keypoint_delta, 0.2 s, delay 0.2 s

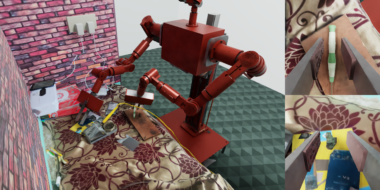R -373 738 809, -44 71 -55, -78 0 62, 38. L -44 732 929, -18 89 42, 98 20 0, 25. Camera 793, 0 56 83, 100 0 0

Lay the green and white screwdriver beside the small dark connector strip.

R500500500504500497497500502 L542425488494501498487504476
